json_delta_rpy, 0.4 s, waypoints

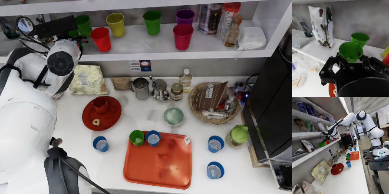R 781 217 542, 85 33 -41, 37 -93 0, 68. Camera 138 -199 1029, 56 12 -82, 7 -99 -11

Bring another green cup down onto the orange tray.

{"arm": {"position": {"x": -16.1, "y": -5.9, "z": 12.8}, "rotation": {"roll": -0.2, "pitch": 0.4, "yaw": 0.3}, "grip": 0.32}}
